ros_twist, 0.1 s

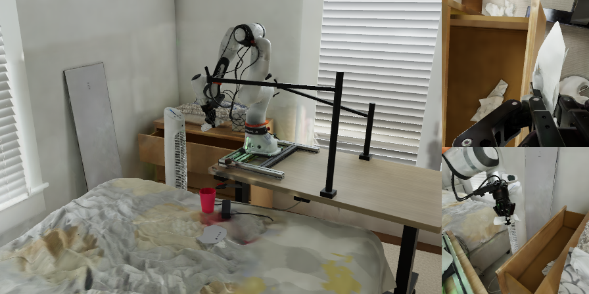R 332 -58 290, -15 -33 -93, -23 93 -30, 14. Camera -1172 2116 1073, 52 -78 -33, -83 -56 0

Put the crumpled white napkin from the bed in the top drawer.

twist: {linear: {x: 0.045, y: -0.255, z: -0.063}, angular: {x: -0.03, y: -0.13, z: -0.07}}
gripper: {position: 0.000}
